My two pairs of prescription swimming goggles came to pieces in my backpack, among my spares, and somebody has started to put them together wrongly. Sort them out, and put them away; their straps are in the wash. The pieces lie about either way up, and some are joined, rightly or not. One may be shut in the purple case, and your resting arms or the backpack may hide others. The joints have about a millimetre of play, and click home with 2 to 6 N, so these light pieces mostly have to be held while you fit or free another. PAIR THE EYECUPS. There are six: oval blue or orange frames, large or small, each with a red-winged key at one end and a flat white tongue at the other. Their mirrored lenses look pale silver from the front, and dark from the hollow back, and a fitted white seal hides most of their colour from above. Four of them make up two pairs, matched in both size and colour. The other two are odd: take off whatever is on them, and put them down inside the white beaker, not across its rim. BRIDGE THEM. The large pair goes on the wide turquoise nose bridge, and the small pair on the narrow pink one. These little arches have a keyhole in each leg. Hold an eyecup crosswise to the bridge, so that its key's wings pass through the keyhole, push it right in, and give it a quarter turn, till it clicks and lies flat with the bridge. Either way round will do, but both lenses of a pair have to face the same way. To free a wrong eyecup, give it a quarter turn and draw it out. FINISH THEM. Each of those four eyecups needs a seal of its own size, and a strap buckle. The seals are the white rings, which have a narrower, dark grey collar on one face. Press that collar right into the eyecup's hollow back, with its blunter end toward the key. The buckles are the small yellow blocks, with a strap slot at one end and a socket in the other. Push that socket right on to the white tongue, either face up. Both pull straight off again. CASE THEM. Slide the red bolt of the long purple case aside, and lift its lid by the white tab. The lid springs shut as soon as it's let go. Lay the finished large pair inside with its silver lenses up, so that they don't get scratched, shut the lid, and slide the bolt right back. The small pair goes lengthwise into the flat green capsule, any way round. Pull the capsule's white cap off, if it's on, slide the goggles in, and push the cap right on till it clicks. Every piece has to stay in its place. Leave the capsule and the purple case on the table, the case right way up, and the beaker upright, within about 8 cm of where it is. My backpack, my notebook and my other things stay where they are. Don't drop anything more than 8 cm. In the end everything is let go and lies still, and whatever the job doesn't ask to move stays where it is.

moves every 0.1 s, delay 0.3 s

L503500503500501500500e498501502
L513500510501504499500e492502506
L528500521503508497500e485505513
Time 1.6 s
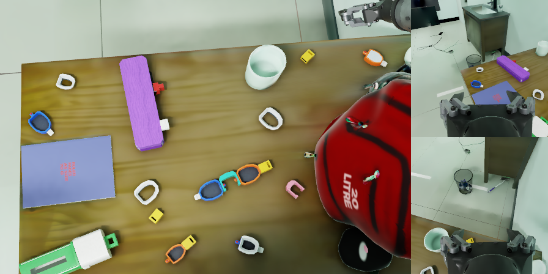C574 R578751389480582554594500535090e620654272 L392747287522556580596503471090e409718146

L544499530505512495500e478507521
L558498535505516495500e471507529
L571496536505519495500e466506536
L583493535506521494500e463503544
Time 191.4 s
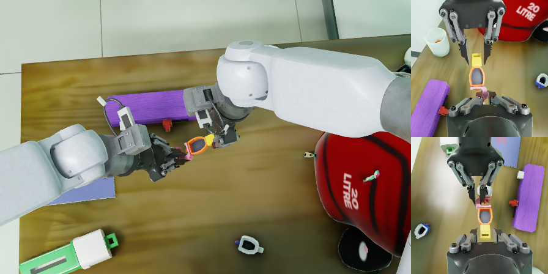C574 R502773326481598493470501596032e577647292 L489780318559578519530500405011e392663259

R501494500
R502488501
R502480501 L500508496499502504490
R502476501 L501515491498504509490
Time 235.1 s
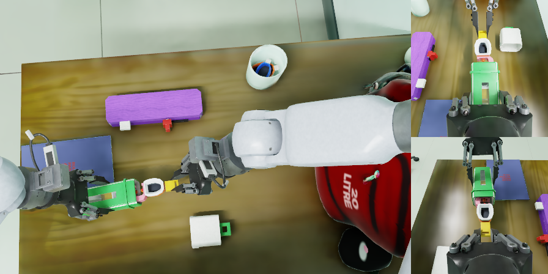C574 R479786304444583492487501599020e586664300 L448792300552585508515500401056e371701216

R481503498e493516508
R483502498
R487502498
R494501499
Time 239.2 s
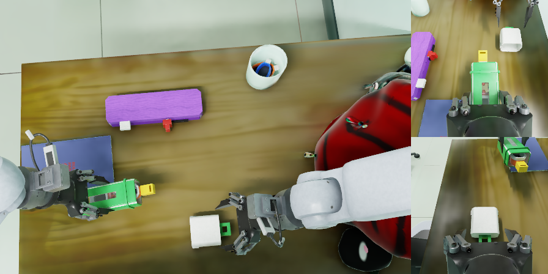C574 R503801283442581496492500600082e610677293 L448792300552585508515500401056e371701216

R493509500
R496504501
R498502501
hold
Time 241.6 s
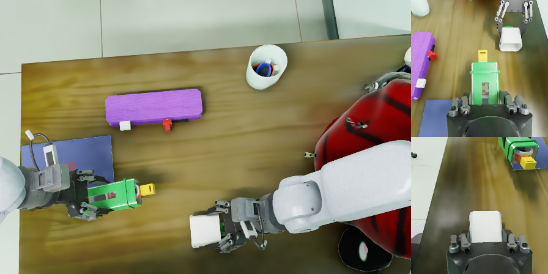C574 R498805283442582496492500600064e605680297 L448792300552585508515500401056e371701216

R527468536502497493490
R532471545503498492490
R533472546503498491490
R532474544502498491490 L505500501
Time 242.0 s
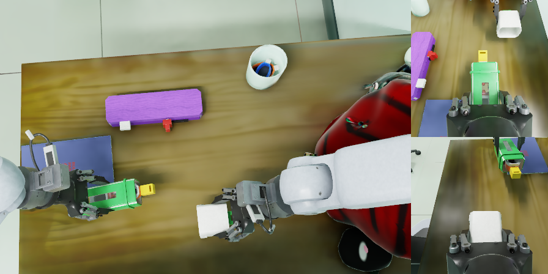C574 R505793291448585493489501599064e609668290 L448792300552585508515500401056e371701216

R529475543502498492490 L511500502
R514487531502499494490 L522498505
R499496520502500496490 L530496507
R489503505 L536495507
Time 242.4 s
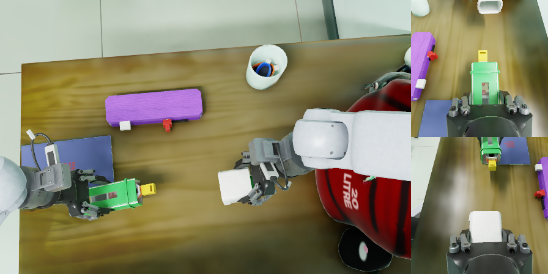C574 R517782307459591492484501599064e609657285 L450792300552585508515500401056e372702218

R486505500 L537496507
R484506497 L537496507
R482504498 L536496507
R483503498e483497508 L535495507
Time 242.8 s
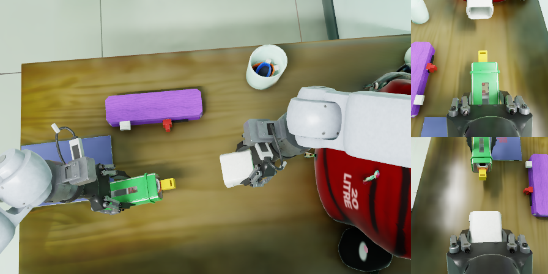C574 R514782312462592494485500599064e604655286 L462791303552585508516500401056e373707226

R485502499e483495507 L535495507
R491502499 L526496506
R495501501 L518498504
R498500500 L507499502
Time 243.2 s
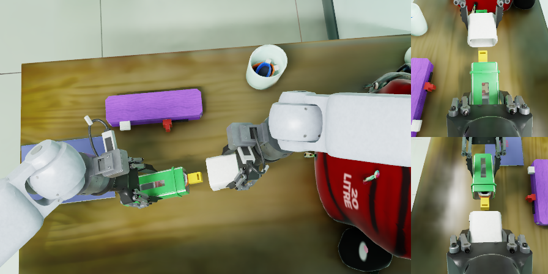C574 R507783311462592494484500599064e599655290 L477790306552585508516500401056e375712235

L502499501e500496502
hold
hold
hold
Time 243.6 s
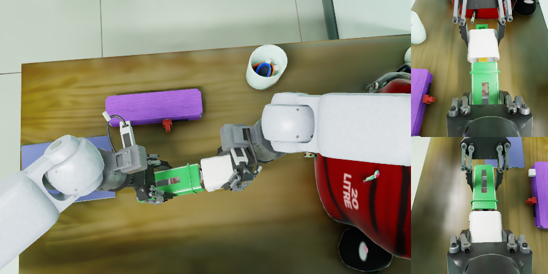C574 R506784311462592494484500599064e596655291 L481790307553585508515500401056e377715240

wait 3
R499500500
R497500499
R496501499500501501490
R496501498
R495502497e492497502
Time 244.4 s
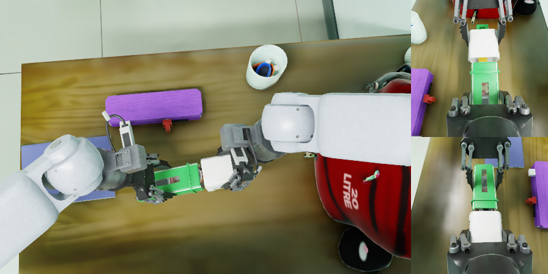C574 R506784311462592494485500599064e596655291 L481790307552585508515500401056e377714240

R493502497e489496503
R494503498
R493502500
R494502499
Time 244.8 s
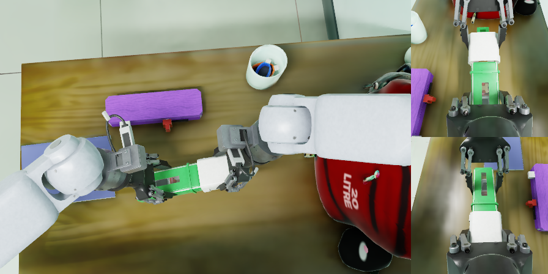C574 R503784310461592494485500599064e594655292 L481790307552585508515500401056e377714240

R494501499
R492501498
R492501498
R492501498e490498503
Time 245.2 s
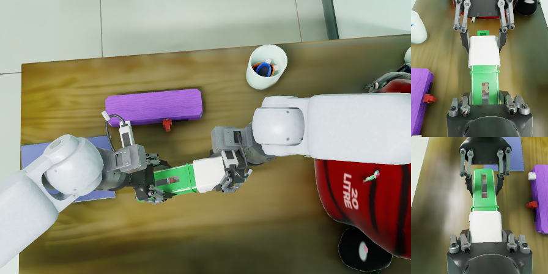C574 R501785310462592495486500599064e592654293 L481790307552585508515500401056e377714240

R492501498e489497503
R495501499
R496500499
R496500499 L502499500
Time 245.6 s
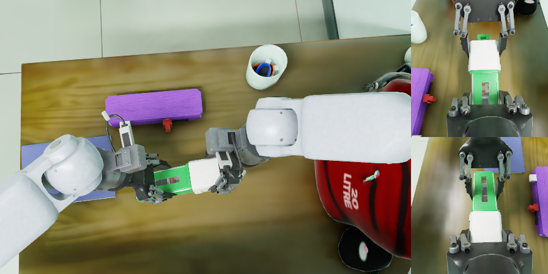C574 R499785310462592495486500599064e589654294 L481790307552585508515500401056e377714240

R496500498 L502499500
R496499498 L502499500
R497499498 L502499499
R497499498 L502499499
R496499498 L502499499
R497499498 L502499499
R497499498 L502499499
R497499498 L502499499
R497499498 L502499499
R497499498 L502499499
R497499498 L502499499
R497499498 L502499499
R498499498 L502499499
R498499498 L502499499
R499499498 L502499499
R499499498 L502499499
R499499499499500500518 L502499499
R499499499499499500518 L502499500e499494501
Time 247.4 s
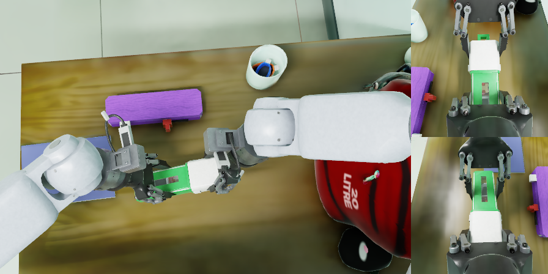C574 R499786310462592495486500599064e588654294 L480790307552585508516500401056e377714240

R500499499500499500516 Le499494501
R503501502501500500505 L496502501
R503501501 L496502501
R502501500 L497501501
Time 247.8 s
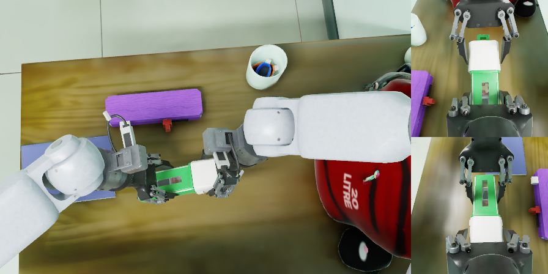C574 R498785309461592494485500599080e588654294 L482789307553584508514500401056e377713241

L498501501
hold
hold
R503494500
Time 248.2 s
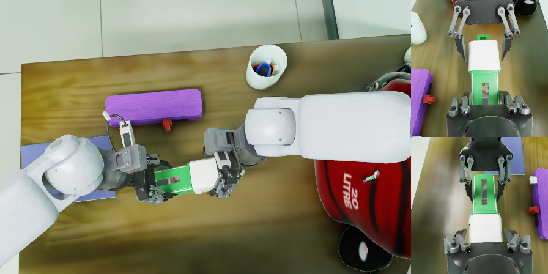C574 R498785309461592494485500599080e589654293 L481790307552585508515500401056e377713241

R505488500
R509476502
R513466502
R516463503 L492502495500498501490
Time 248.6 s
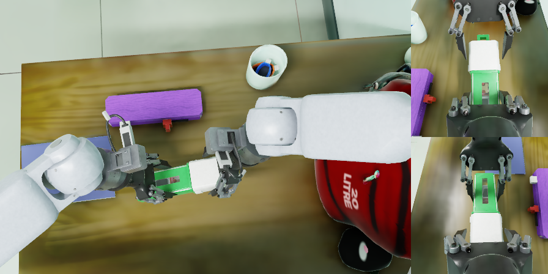C574 R499783310461592494485500599080e591652291 L481790307552585508515500401056e377712240

R518465502e514476472 L484503490e493486485
R513478501e506482480 L469507478499496503490e489479470
R507488502 L456510472498495505490
R503496499 L450511467498494506490
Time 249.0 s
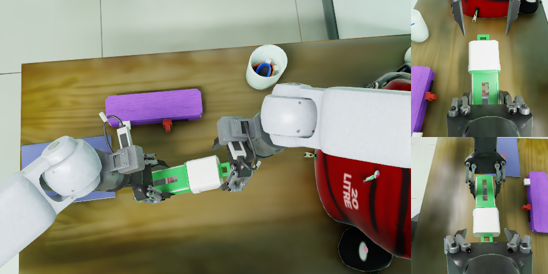C574 R506769310461592494485500599080e596645284 L478790306552585509517501401056e375710236

L449512466498494506490
L450512464498495506490
L449512465498495506490
L449512465498494506490
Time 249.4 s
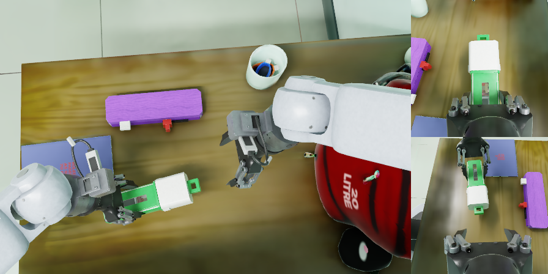C574 R508766311461592494485500599080e597642280 L458794294544589512526501403056e372700218

L449513465497493506490
Re495496499 L454515468497494505490
Re495496499 L459517472498495505490
L473519481499497503490
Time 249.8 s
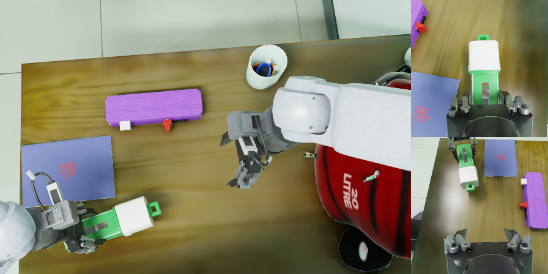C574 R508766310461592494485500599080e597641280 L437799281535593513534501406056e373691200

L486520489e500492504
L495515494e498496509
L499509497
L501503499499500500516
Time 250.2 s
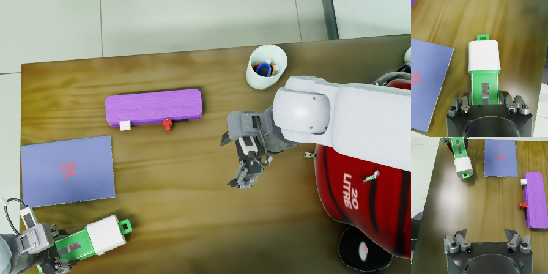C574 R508766310461592494485500599080e597641280 L425806273531594514538502408056e375685192

L501501499499500500516
L501501499500500500514
hold
L501501498
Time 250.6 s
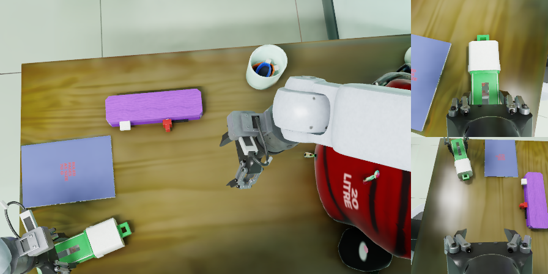C574 R508766310461592494485500599080e596641280 L425807273530594514538501408067e375685194

L501501498
hold
hold
hold
hold
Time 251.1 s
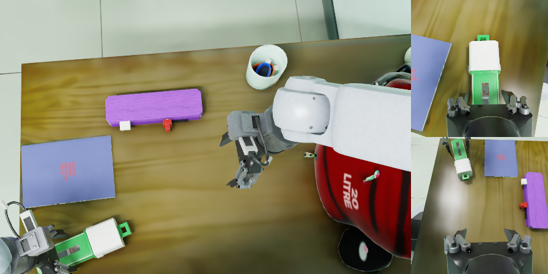C574 R508766310461592494485500599080e596641280 L425808273530594514538501408071e375684194

hold
L500493500
L500486500
L499470502
L499458503
L499456505
L499460505
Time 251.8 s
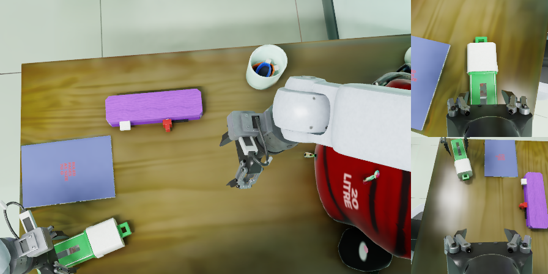C574 R508766310461592494485500599080e596641280 L425802271531594512538499408071e376683190

L499474504
L499487504e502492498
L500495501e501493502
hold
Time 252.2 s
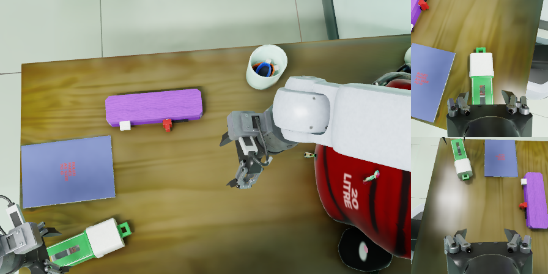C574 R508766310461592494485500599080e596641280 L425788272530594513538501408071e379680184

hold
hold
hold
hold
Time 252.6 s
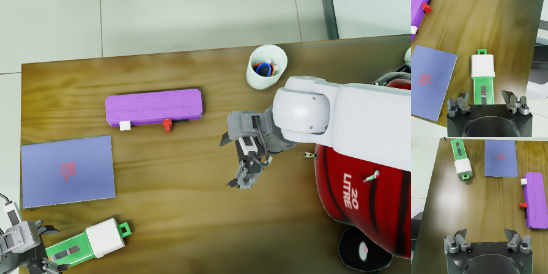C574 R508766310461592494485500599080e596641280 L425787272530594513538501408071e379678184

hold
hold
hold
hold
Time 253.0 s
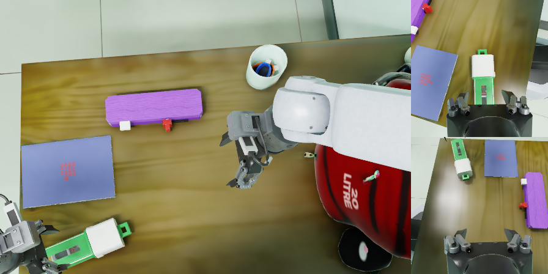C574 R508766310461592494485500599080e596641280 L425786272530594514538501408071e379678184

hold
hold
hold
hold
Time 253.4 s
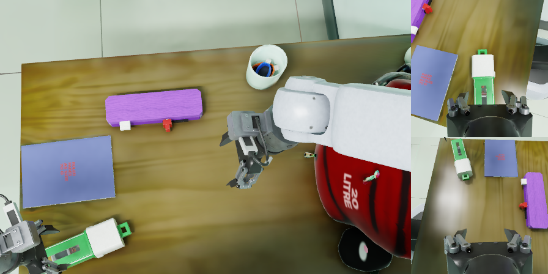C574 R508766310461592494485500599080e596641280 L425786272530594514538501408071e379678184

hold
hold
hold
hold
